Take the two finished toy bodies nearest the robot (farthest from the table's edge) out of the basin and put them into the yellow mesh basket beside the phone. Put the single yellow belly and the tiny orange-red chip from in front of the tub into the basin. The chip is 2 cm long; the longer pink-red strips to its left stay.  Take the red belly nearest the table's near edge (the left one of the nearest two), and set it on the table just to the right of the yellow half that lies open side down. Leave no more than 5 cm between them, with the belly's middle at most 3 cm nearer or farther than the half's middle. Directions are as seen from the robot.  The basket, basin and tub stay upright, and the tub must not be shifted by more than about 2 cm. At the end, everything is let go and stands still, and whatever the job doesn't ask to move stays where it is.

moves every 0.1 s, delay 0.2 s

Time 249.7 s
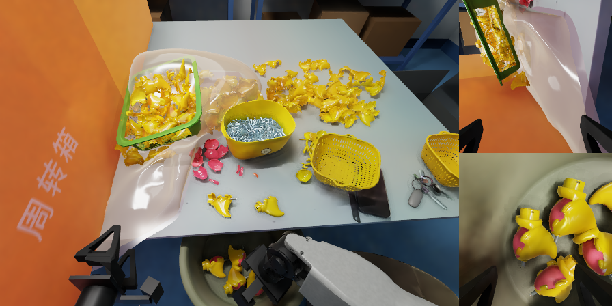C554 R521664261482597485435500576069e617593204 L445614276501532595503595468089e475608121

R499530490498500503500
R496524493
R494518494
R494516495
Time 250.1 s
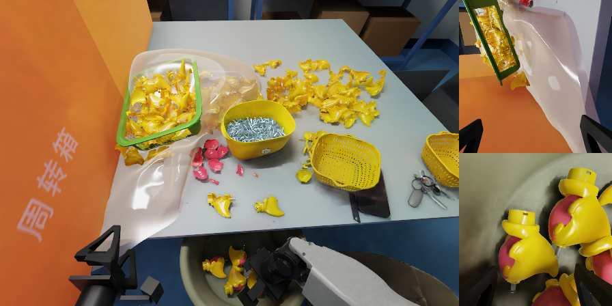C554 R522675260475595484435495576069e616595201 L445614276501532595503595468089e475608121

R497510496500500500493
R500505497500500500493
R501502498500500500486
R500502498500500500486
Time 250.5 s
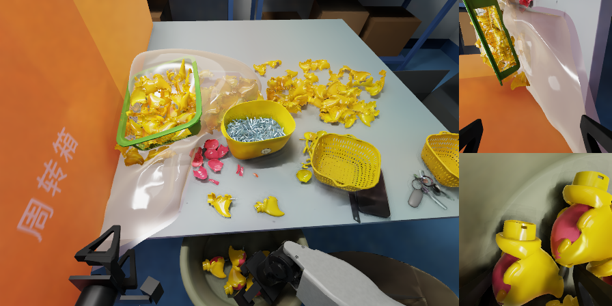C554 R520679259474595484435496576064e613597200 L445614276501532595503595468089e475608121

R500502498500500500486
R500501498500500500486
R500501498500500500493
R500502498500500500493
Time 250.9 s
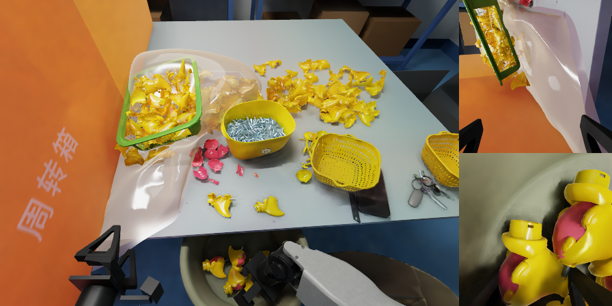C554 R520679259475595484435496576055e613597200 L445614276501532595503595468089e475608121

R502493499499500500493
R504484500
R507472503
R509463507
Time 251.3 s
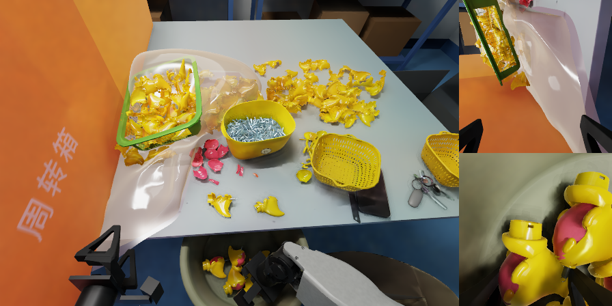C554 R520678258474595484435495576055e614596200 L445614276501532595503595468089e475608121

R508474507
R505488508
R502497504
R500498501
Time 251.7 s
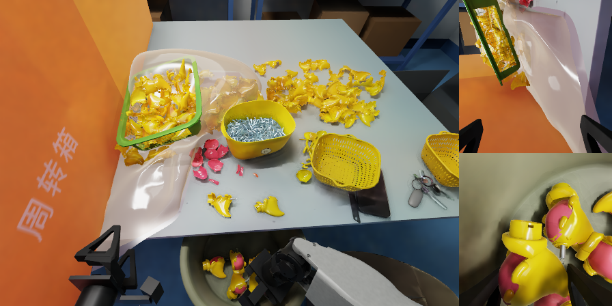C554 R522669259474595483434495575055e618594200 L445614276501532595503595468089e475608121

hold
hold
hold
hold
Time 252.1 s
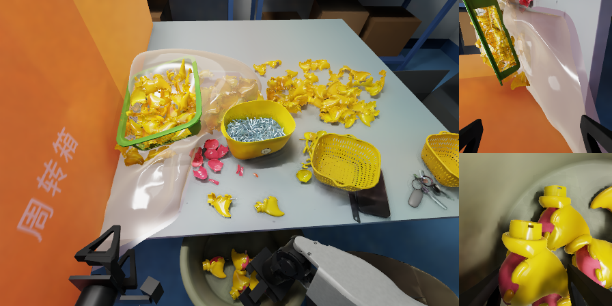C554 R522669259474595483435496576055e618593201 L445614276501532595503595468089e475608121

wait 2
R501487501
R502474502500501500490
R502455504
R503443506
R502437506502501501490
R501437506
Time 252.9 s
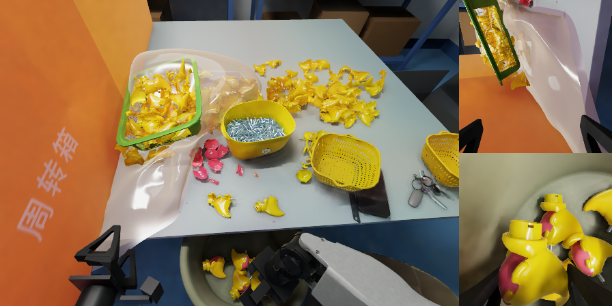C554 R523657258475595482436497576055e621591202 L445614276501532595503595468089e475608121

R501438505
R501438506501501500490
R504438512
R508439517e513469526
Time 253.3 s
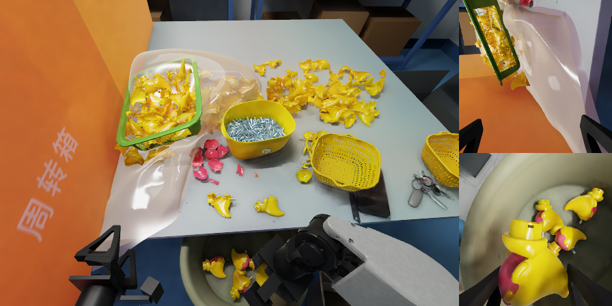C554 R523633259474595482437497577055e625585206 L445614276501532595503595468089e475608121

R518448528502501500490e518463526
R529452538502502499490e519460524
R534467543503502499490
R532483540503502499490
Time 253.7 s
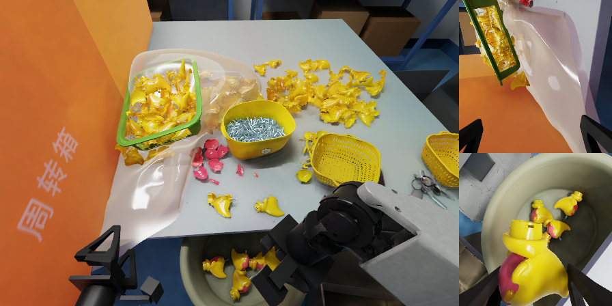C554 R526612265473594482437497577055e629576214 L445614276501532595503595468089e475608121

R527495530
R517501517e510480507
R518499520e511477509
R525494530
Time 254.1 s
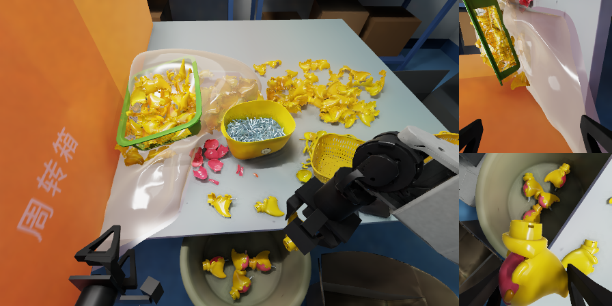C554 R536606278473595484439496579055e633568218 L445614276501532595503595468089e475608121

R529493537
R521498526
R518500522500501500490e505485507
R520499524e505482508
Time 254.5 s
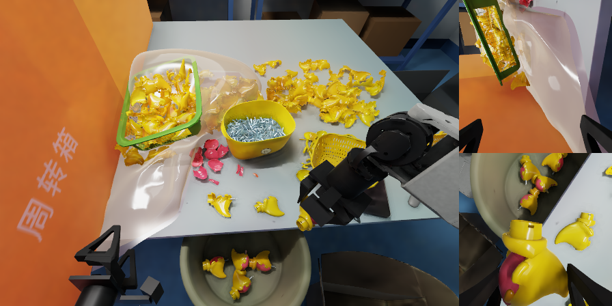C554 R545605289473595485439496579055e635562221 L445614276501532595503595468089e475608121

R527495534
R523493529503502500490
R519497524
R520499524e500488509
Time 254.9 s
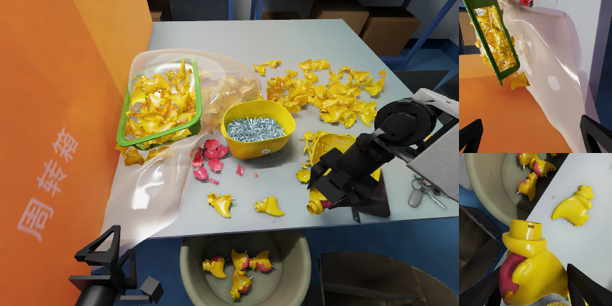C554 R553606298473595484439496580055e636557223 L445614276501532595503595468089e475608121

R524500530500501500490e499486512
R519495526
R518493527
R519498526
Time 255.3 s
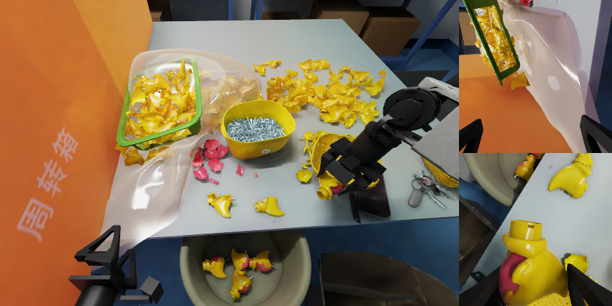C554 R561607306474595484440497580055e636554226 L445614276501532595503595468089e475608121

R521500530500501500490
R516499522e497487511
R515502522e496487512
R519503527
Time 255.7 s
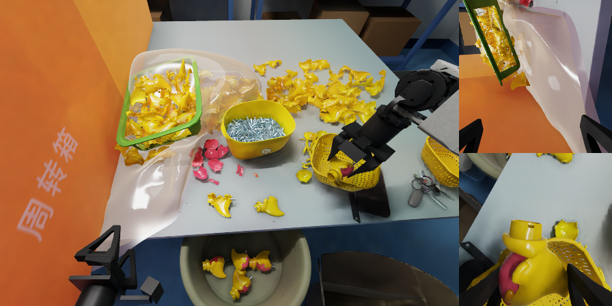C554 R569606316473595485442497581055e634552229 L445614276501532595503595468089e475608121

R524505533
R514505521
R506516513
R504525510501500500490e493501506
